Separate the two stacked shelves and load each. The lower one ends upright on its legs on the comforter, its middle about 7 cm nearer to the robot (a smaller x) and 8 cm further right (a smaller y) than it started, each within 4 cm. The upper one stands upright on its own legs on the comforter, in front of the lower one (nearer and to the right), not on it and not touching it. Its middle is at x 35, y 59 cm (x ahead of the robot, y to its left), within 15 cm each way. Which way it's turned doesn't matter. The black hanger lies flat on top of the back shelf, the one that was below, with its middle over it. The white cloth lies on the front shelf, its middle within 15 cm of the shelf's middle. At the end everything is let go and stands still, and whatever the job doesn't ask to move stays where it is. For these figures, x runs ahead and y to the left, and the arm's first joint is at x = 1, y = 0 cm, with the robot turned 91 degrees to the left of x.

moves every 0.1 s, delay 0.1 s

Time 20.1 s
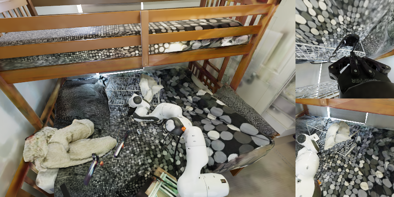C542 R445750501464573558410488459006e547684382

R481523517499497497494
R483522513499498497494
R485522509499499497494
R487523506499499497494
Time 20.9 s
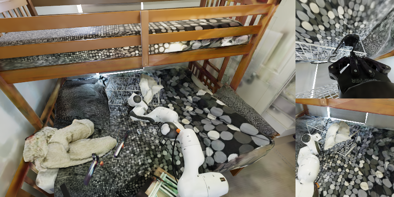C542 R440755508460572557412488454006e540698383

R490518498498500496494
R491516496498500496494
R492515495498500497494
R493514494498500497494
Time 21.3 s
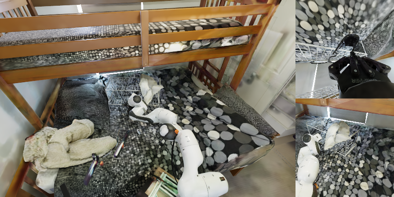C542 R440756510460572556412488454006e538701383

R493515494498500496494
R493512494499500497494
R494508496
R498504499
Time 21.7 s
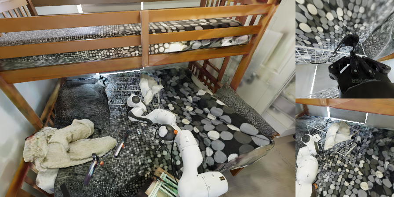C542 R438759508461574555412489454006e536703382

R503501502
R505499503
R504499502
R502499501
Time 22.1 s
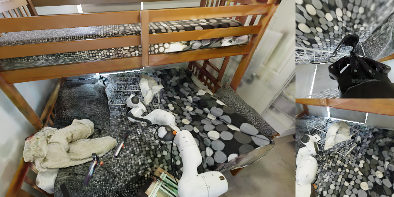C542 R438760508462574555412489454006e535704382

hold
hold
hold
hold
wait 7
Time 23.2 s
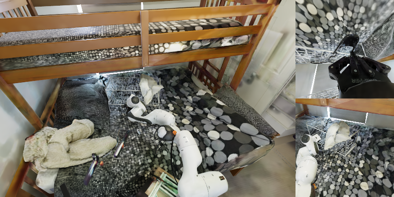C542 R438760508462574556412490454006e535703382

hold
hold
R500501499500500500530
R500501499500500500530
R500500499500500500528
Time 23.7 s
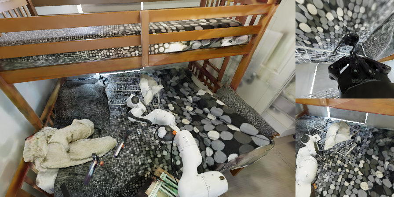C542 R438760508463574556412490454012e535703382

R500500499500500500519
R500500499500500500510
hold
hold
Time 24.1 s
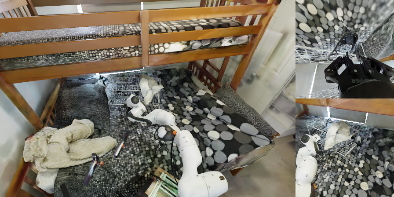C542 R438760508463574556412490454036e535703382

hold
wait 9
R504490497502499497500
R508480493504498495500
R514477489508497489500
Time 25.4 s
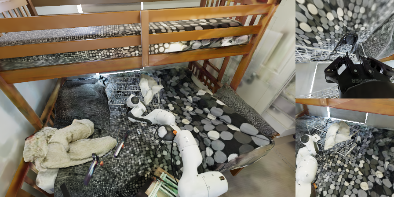C542 R438759508463574556412492453036e536701382

R519478487511496484500
R522484485513495481500
R523489484513494479500
R523494485513494478500
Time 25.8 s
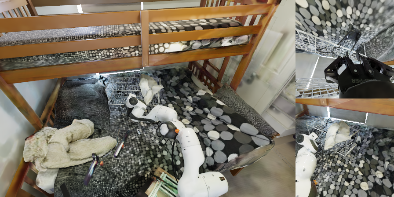C542 R442753506471571564414510450036e539690382

R521495486513494478500
R518495487513494478500
R514494487512494478500
R513494488512494478500
